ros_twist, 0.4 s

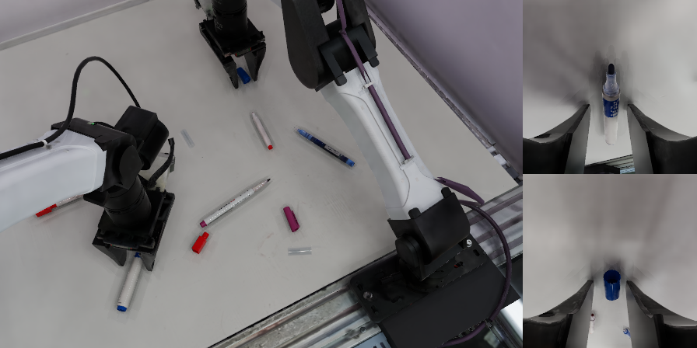R 466 -246 13, 0 0 -100, 4 -100 0, 34. L 215 55 13, 0 0 -100, -62 -79 0, 38. Camera -110 6 718, 45 -23 -86, -46 -89 0

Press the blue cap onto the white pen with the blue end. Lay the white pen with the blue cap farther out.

right_twist: {linear: {x: 0.001, y: -0.001, z: 0.003}, angular: {x: 0.02, y: 0.01, z: 0.00}}
right_gripper: {position: 0.000}
left_twist: {linear: {x: -0.001, y: -0.001, z: -0.003}, angular: {x: -0.01, y: 0.00, z: 0.00}}
left_gripper: {position: 0.000}
